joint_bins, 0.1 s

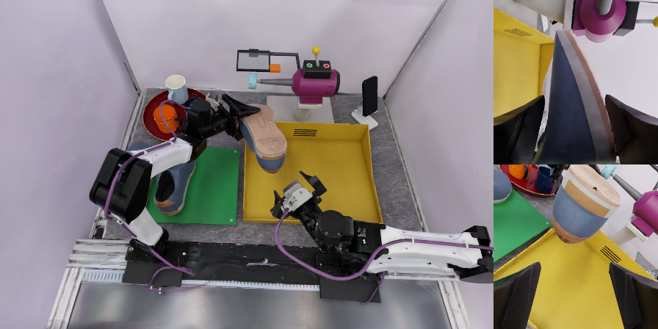R joints 85 41 32 1 53 -21, 157 -81 259, 83 54 -9, 52 -72 47, 83. L joints -22 93 54 28 27 -86, 393 30 240, 65 -75 -17, 12 -11 99, 73. Camera -165 19 903, 50 2 -86, 7 -100 2

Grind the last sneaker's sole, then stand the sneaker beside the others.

124 127 122 141 128 137 255 127 126 129 125 124 132 103
